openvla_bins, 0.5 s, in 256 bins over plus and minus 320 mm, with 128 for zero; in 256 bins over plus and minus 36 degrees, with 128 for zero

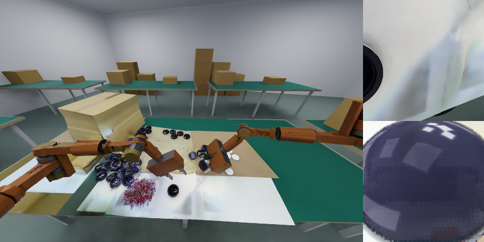R 134 257 590, -52 71 48, 1 -55 83, 62. L -20 284 534, 52 73 44, 85 -44 -28, 76. Base. Camera 635, 0 -84 -54

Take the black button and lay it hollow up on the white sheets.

122 120 121 130 91 191 171 135 115 129 127 171 69 246 128 128 128
